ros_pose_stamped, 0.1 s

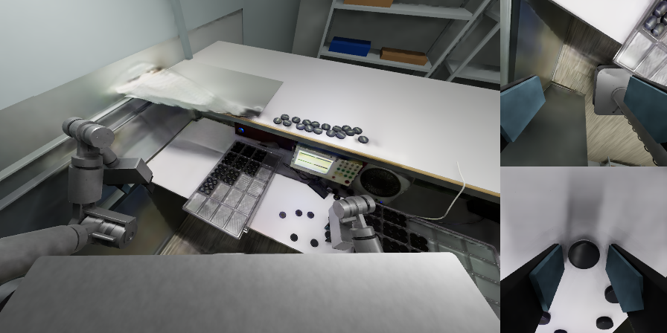R 286 -336 20, -1 0 -100, -98 20 1, 43. L 402 408 203, -1 -1 -100, 1 -100 1, 82. Base. Camera 74 -1 753, 62 -1 -79, -1 -100 0
right_pose: {position: {x: 0.2864, y: -0.3358, z: 0.0198}, orientation: {x: 0.632, y: -0.775, z: -0.002, w: 0.002}}
right_gripper: {position: 0.0432}
left_pose: {position: {x: 0.4017, y: 0.4079, z: 0.2034}, orientation: {x: 1.000, y: 0.005, z: -0.004, w: 0.005}}
left_gripper: {position: 0.0820}
base: {forward: 0.0000, left: 0.0000, turn_left: 0.000}

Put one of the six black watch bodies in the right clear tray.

right_pose: {position: {x: 0.2877, y: -0.3357, z: 0.0169}, orientation: {x: 0.632, y: -0.775, z: -0.002, w: 0.002}}
right_gripper: {position: 0.0390}
left_pose: {position: {x: 0.4017, y: 0.4079, z: 0.2033}, orientation: {x: 1.000, y: 0.005, z: -0.004, w: 0.005}}
base: {forward: -0.0002, left: -0.0001, turn_left: -0.001}
